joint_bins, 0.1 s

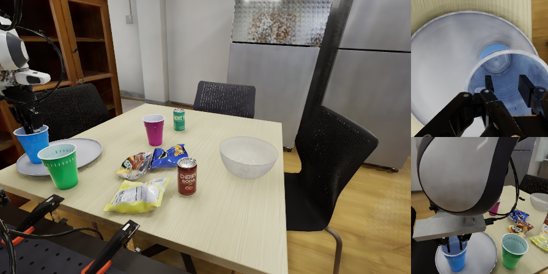R joints 35 32 9 -119 -10 150 57, 411 415 106, 0 0 -100, 12 99 0, 36. Camera -8 -325 420, 86 26 -43, 31 -95 4

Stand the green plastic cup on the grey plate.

126 121 130 125 130 123 126 106
